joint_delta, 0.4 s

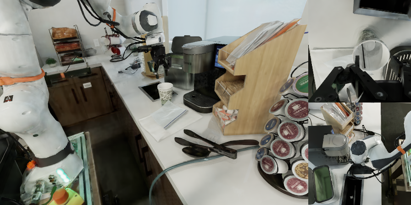R joints 2 10 19 -110 -16 117 113, 563 161 473, 1 -18 -98, 100 9 -1, 60. Camera 199 -551 762, 34 80 -49, 90 -43 -10

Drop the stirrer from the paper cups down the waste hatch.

R494480494486493497488499
